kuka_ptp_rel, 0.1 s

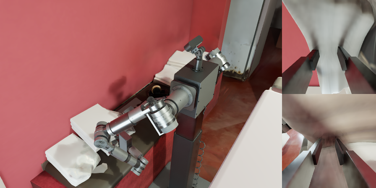R joints 132 -100 -141 -54 77 33 -56, 435 228 167, 26 90 -35, 96 -28 0, 25. L joints -139 -62 63 99 -122 114 -51, 374 365 210, 98 -22 1, 1 0 -100, 30. Camera -504 1268 1400, 49 -67 -56, -81 -59 0

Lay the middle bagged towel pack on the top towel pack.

R: PTP_REL {A1 0.58, A2 0.03, A3 0.47, A4 -1.57, A5 -2.27, A6 1.06, A7 2.98}
L: PTP_REL {A1 -0.96, A2 0.34, A3 0.30, A4 1.57, A5 0.26, A6 0.30, A7 0.76}
L: GRIP(0.0)
